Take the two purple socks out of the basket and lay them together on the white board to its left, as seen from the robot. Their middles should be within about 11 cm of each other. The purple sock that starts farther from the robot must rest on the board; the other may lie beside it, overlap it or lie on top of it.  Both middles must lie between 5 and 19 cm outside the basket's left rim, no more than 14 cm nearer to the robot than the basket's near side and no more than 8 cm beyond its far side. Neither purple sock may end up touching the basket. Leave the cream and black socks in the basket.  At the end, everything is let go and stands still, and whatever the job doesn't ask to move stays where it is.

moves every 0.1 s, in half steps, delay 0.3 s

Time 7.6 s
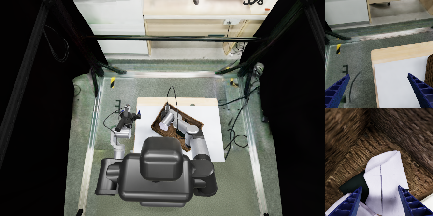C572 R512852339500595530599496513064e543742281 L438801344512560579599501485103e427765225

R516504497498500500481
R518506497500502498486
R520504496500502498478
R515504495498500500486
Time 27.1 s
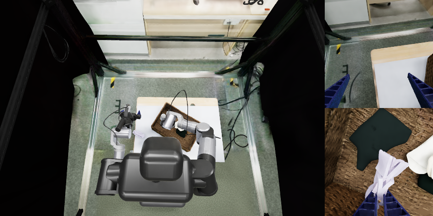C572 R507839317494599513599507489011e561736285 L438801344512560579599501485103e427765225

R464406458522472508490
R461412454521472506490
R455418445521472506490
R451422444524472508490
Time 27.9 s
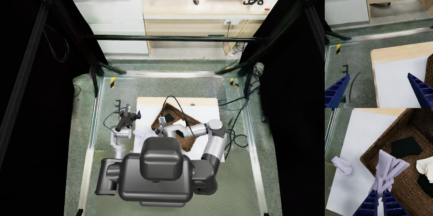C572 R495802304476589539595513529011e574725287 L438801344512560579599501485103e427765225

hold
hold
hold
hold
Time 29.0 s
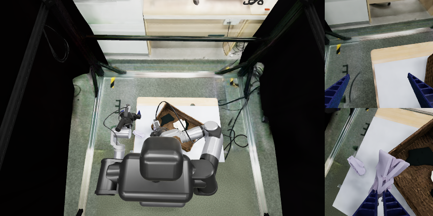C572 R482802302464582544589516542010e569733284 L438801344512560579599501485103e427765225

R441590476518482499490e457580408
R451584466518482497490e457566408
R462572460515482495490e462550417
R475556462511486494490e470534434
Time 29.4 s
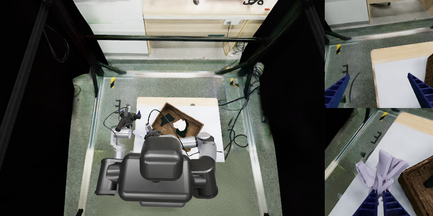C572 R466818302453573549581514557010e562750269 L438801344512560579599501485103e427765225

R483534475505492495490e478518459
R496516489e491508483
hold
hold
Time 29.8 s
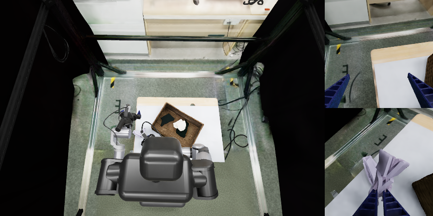C572 R458831295449569551574505567010e555760255 L438801344512560579599501485103e427765225

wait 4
R497510507502500502490
R494520513504498501490
R493524516
R491522516502496500490
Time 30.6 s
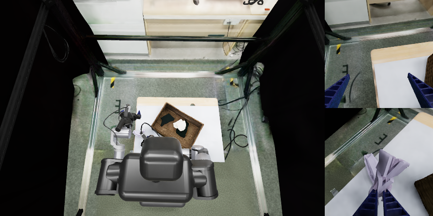C572 R458832295449569551574504568010e554761253 L438801344512560579599501485103e427765225

R489520518
R493522518504496501490
R491522518
R495524515502498500490
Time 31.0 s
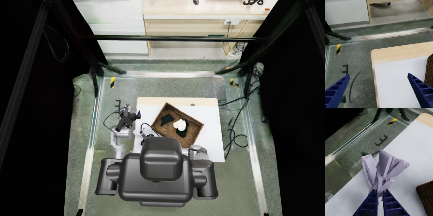C572 R456837297448568551572503569010e552761253 L438801344512560579599501485103e427765225

R494512511
R496512513502498500490
R492514514
R492516514502498502490
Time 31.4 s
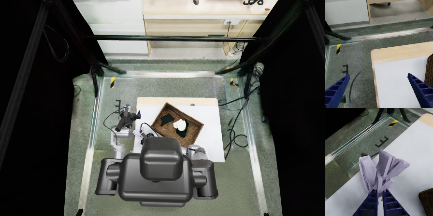C572 R455841300446567551571502571010e549761254 L438801344512560579599501485103e427765225

R494514511
R496514509502500500490e484494513
R494510509e484494515
R494508509504496499490
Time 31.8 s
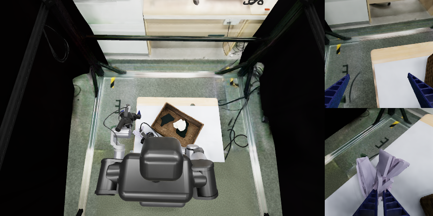C572 R454844303445566551570502572010e546760254 L438801344512560579599501485103e427765225

R495508507
R497510507
R495508505
R497506505
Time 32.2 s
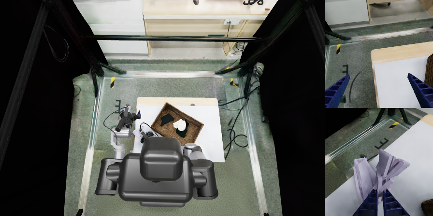C572 R453847304445565552569501572010e543760256 L438801344512560579599501485103e427765225

R497506505502498500490
R495506505
R495506505
R495504507
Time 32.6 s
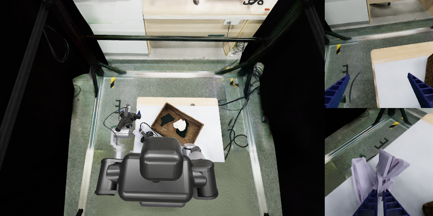C572 R452848305445565552569500573010e541760255 L438801344512560579599501485103e427765225

R497506507
R497506507
R495506505500498502490
R495506505
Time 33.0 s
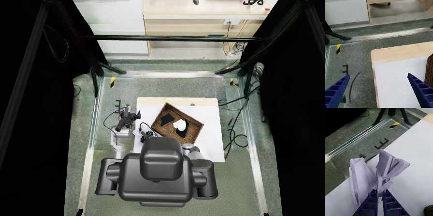C572 R452850306444565552568500573010e539759255 L438801344512560579599501485103e427765225

R499504504
R497500505
hold
hold
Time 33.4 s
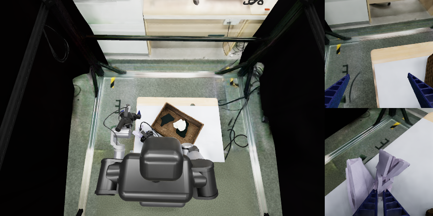C572 R451851307443564552568501573010e538759256 L438801344512560579599501485103e427765225

hold
hold
hold
hold
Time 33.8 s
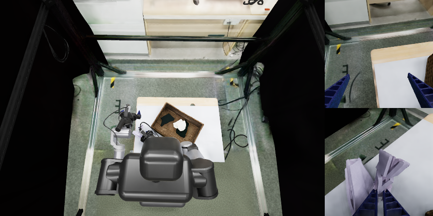C572 R451851307443564552567500574010e537758258 L438801344512560579599501485103e427765225

R500500500502500500525
R500500500502500500525
R500500500500500500519
hold
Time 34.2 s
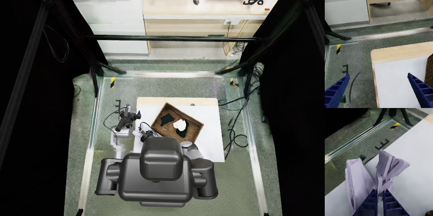C572 R451851307443564552568500574013e537758258 L438801344512560579599501485103e427765225

hold
hold
hold
R502480498500500500508
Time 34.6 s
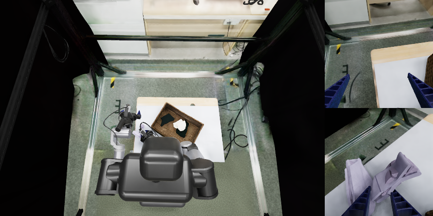C572 R451851308443564552568500574034e537758259 L438801344512560579599501485103e427765225

R503460495500500500508
R510434486500498500518
R516416477500498500514
R528408462500498502523
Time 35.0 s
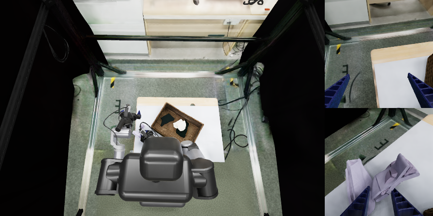C572 R452849307444564552568500573039e540757260 L438801344512560579599501485103e427765225

R534406451500498502517
R538422454500498502525
R531430460500498502517
R520464478500500500509
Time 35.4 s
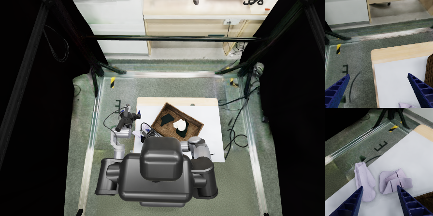C572 R457833303444565552568499573064e553755266 L438801344512560579599501485103e427765225

R502488489
hold
hold
R513500504496504499500e508496501
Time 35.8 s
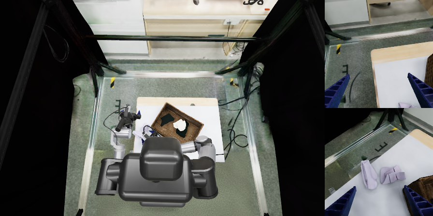C572 R462822297444564552567499574084e563753267 L438801344512560579599501485103e427765225

R545492514491514498500e527488505
R587480531487526494500e551476511
R616466535482534491500e568464514
R630450531480536491500e576454514
R634440518480534490500e579446510
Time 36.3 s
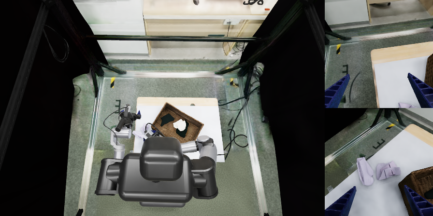C572 R469821298449568553572501569084e566751267 L438801344512560579599501485103e427765225

R631434504484528489500e576444506
R610434492488522490500e565446502
R587446486490516490500e549456499
R549464491495508493500e528472499
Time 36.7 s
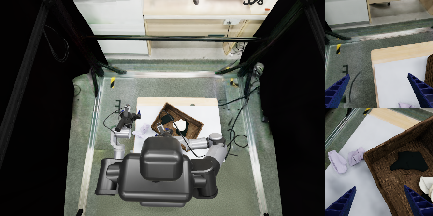C572 R497812303469579552587503548084e580742269 L438801344512560579599501485103e427765225

R518482499e512488500
R504494501
hold
hold
